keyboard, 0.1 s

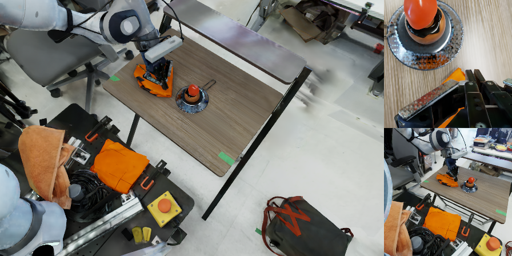R -97 785 578, 28 88 -39, -71 -8 -70, 6. Camera 850, 1 89 45, 100 -1 0

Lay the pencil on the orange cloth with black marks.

> f2 x6
